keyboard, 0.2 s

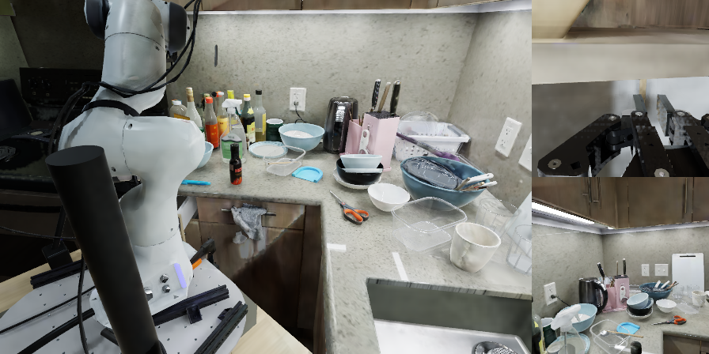R -454 632 883, -20 98 4, -97 -20 11, 18. Camera 544, 0 47 88, 100 0 0

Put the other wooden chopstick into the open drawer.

> d11 r27 l1 x1
